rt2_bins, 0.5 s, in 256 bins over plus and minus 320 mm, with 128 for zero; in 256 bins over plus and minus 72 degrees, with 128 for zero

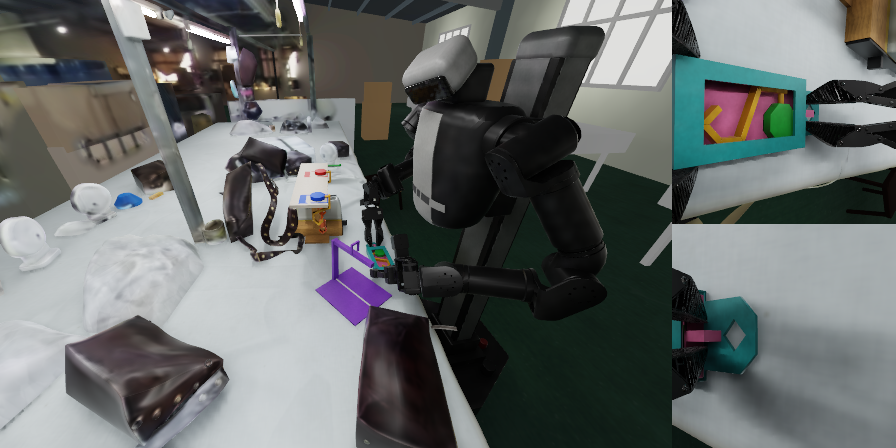R 164 -175 19, 2 50 -87, -100 4 0, 18. L 168 -35 9, -3 -82 -58, -100 4 0, 79. Camera 482 658 662, -15 -84 -52, -98 18 -1

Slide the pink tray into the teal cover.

0 128 129 128 128 128 128 205 128 128 128 128 128 128 61
